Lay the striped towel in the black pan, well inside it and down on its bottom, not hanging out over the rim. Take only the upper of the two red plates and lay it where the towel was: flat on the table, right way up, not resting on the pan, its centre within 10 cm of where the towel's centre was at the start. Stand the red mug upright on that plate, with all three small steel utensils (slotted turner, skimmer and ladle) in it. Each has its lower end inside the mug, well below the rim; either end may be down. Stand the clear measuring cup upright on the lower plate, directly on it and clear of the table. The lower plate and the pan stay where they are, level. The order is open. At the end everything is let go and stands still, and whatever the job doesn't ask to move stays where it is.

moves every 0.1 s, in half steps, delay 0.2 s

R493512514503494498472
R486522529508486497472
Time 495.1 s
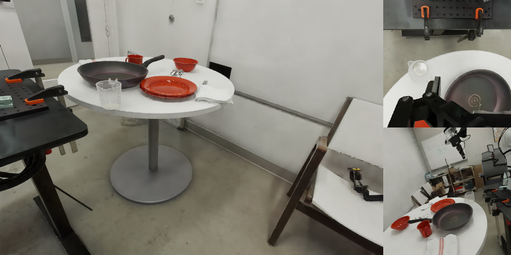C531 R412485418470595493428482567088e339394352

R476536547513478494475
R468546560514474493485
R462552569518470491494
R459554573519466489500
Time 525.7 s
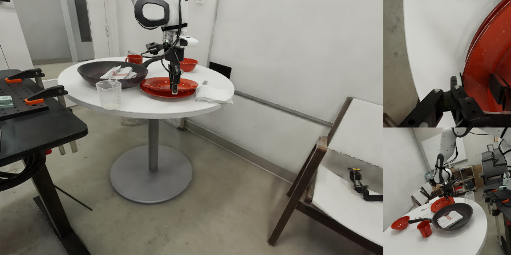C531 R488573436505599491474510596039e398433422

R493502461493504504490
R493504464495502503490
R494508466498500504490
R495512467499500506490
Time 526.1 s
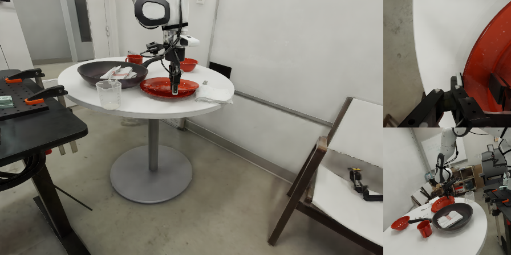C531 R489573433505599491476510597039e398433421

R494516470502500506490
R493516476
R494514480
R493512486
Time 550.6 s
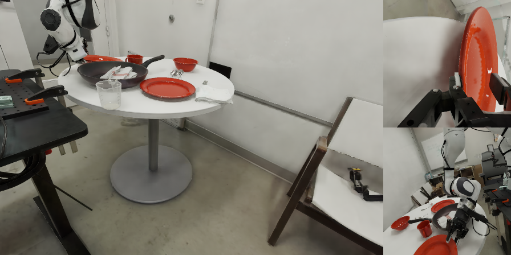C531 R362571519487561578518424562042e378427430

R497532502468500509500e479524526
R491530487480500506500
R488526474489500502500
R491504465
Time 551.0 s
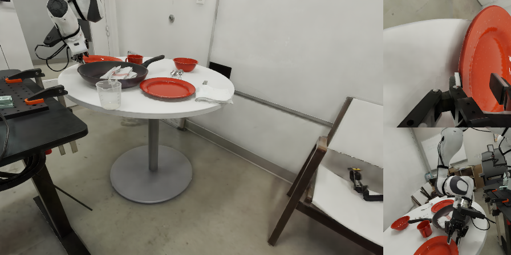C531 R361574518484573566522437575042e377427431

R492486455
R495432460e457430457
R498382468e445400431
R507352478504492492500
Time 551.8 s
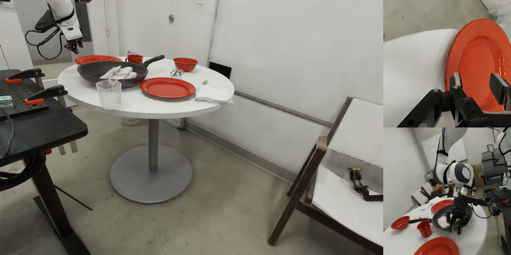C531 R361555512483575564513438577042e369414422

R548490499503458469500
R547506505502456470500
R545510511503454469500
R545512513503452469500e515512512
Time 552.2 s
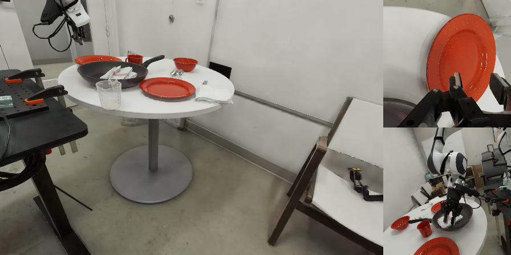C531 R368548512482577562487436576042e368409416

R545514518505452468500e514516514
R546516522505452468500
R547518527506452469500
R546520529506450469500
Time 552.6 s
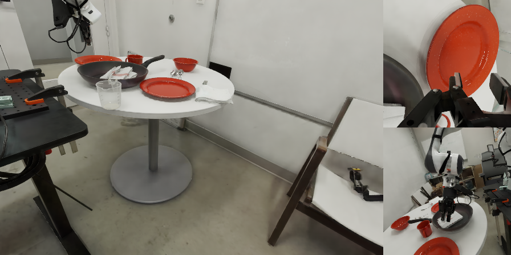C531 R375548513481579558460440569042e369409416

R549520530507450471500
R549520530509448470500
R549520530510448472500
R549520530508446473500
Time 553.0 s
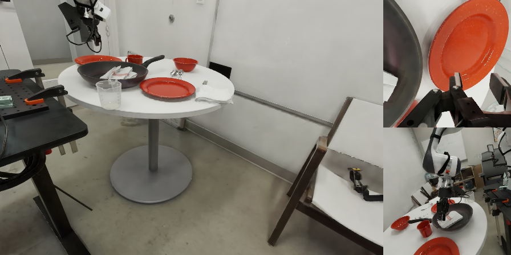C531 R382549515481581555436447556042e371410417

R549520530509446474500
R549520530509446474500
R548520528509446474500
R549522527508446476500
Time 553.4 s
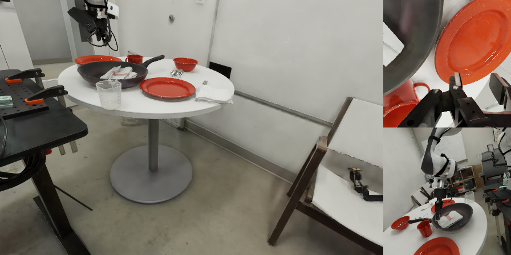C531 R390549518480583553417457536042e373412418

R548522528508446476500
R548522528509444477500
R548522528509444477500
R549522527509444477500
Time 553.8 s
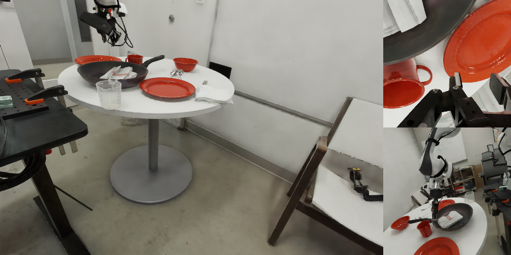C531 R397550520479584550406469513042e375414420

R551522526509444477500
R551522526510442479500
R551522526510442479500
R536522522507456486500
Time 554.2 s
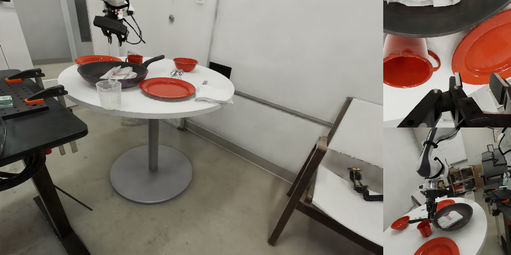C531 R404550523478585547402482488042e378417421

R535522520507460488500
R529522519505462489500
R528520517505462489500
R522520514504470492500
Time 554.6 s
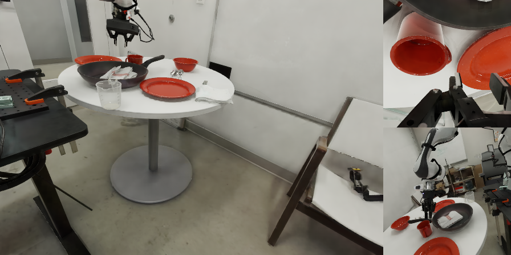C531 R410551525477586545405491469042e380419422

R521520513504472495500
R519520511504474495500
R521518510504472495500
R522518512504472495500
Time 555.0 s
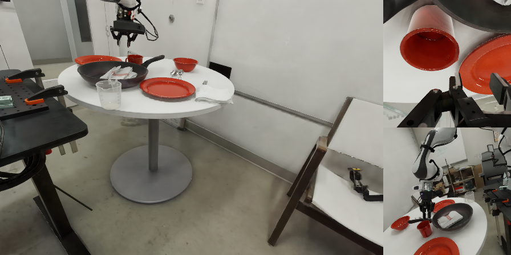C531 R412551527476587544409496459042e382421423

R522518512504472495500
R518518509503476498500
R512518507502482499500
R508518504503486501500
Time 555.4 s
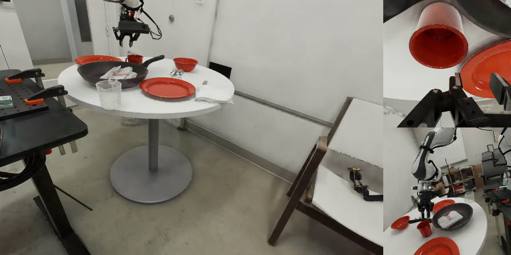C531 R415551528475587543413500450042e383422424

R505518504501490502500
R502516503501490502500
R502516503501490502500
R504514502501492502500
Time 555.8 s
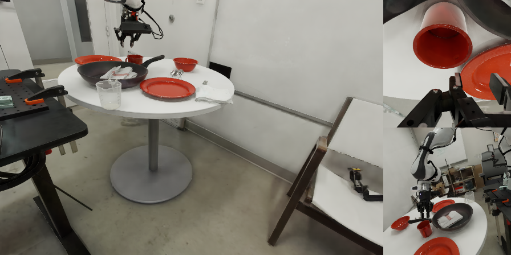C531 R416552528475587543414501448042e384423424

R504512502
R504506502
hold
hold
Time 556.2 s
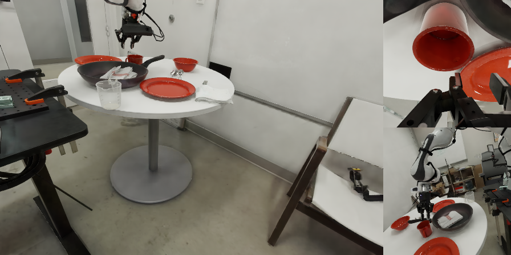C531 R416554528473586542416500445042e385425425

R497496499
R496498498
R496498498
R496498498
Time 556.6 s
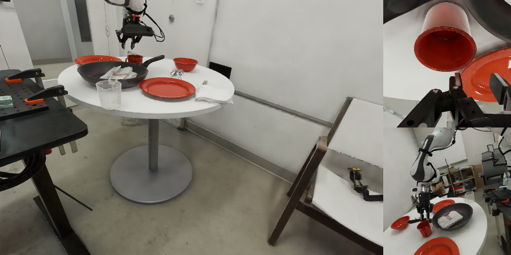C531 R416554529472586542417500445042e385425425

R496498498
R496498498
R496498498
R496498498
R498498497
R498498497
R499498496
R499498496
R499498496
R499498496
R499498496
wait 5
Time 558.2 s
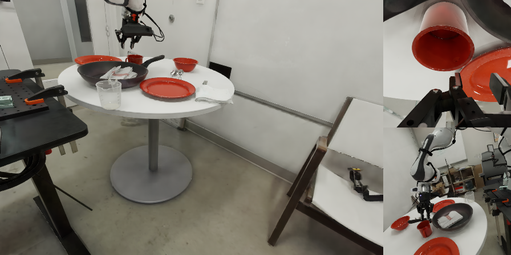C531 R416553528472586542417500445042e385425425

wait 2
R507526503500506500500
R509548503500508500500
R509550506500508500500
R508560509500506500500
R509558513
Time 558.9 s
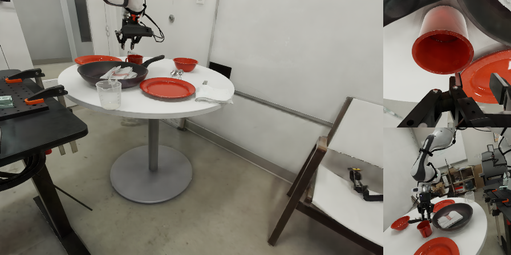C531 R416556527474587542415500447042e385426425

R511554519
R511544524
R509538528507502500500
R507534529507502500500
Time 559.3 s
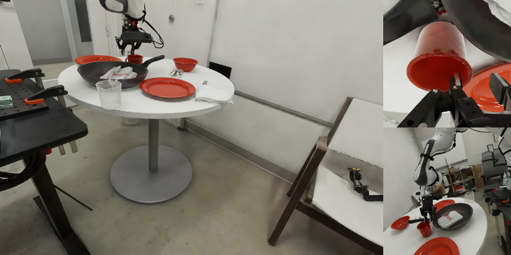C531 R417563525474588540414499448042e386429427

R504532528507500500500
R503532527507498500500
R505532526507498500500
R505530526507498500500
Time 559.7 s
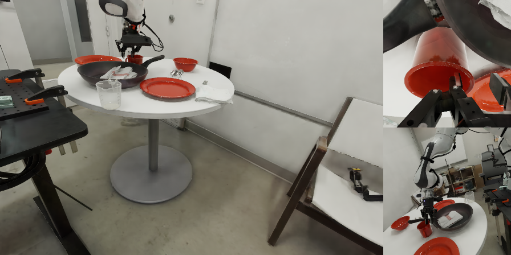C531 R416566525475588541414498449042e387431428

R505524526507498500500
R504518524507498500500
R505514526507498500500
R505512526507500500500
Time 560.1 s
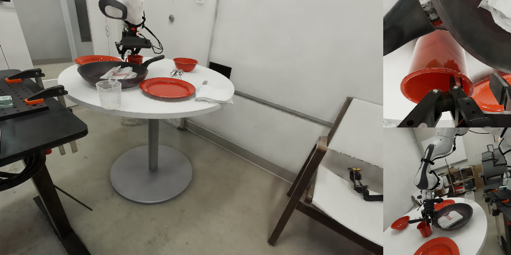C531 R416568525475588540414498449042e387432429

R507512524507500500500
R506512523507500500500
R507514522507498500500
R508514519
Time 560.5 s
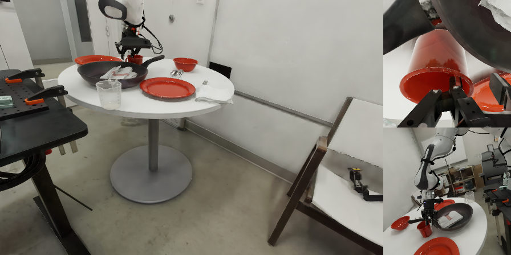C531 R416568526475588541414499450042e388433429

R507512514
R504506509
R501502504
R498496501
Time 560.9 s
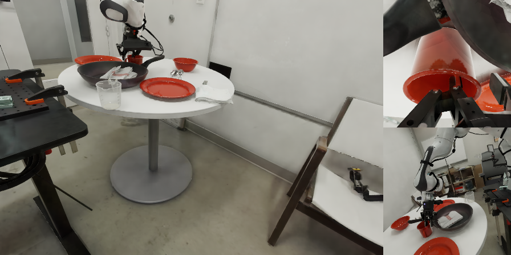C531 R417570528474586543414500449042e389435430

R497494499
R498496497
R498496497
R498496497
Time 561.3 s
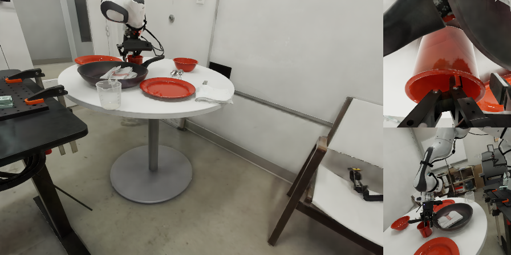C531 R417570529474586544414500449042e389435430

R498496497
R498496497
R498496497
R498496497
R498496497
R498498497
R497498495
R497500495
R497500495
R498500494
R498500494
R499500496
R501500497497500499460
R501500497499500498460
R502500499500500500462
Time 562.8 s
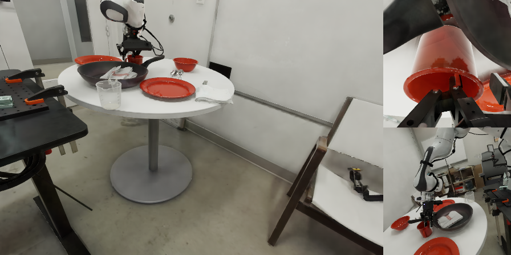C531 R416570529474586543414500449038e389435430

R500500500498502501471
R502500499500502500481
R500500500500502500490
R500502500500500500493
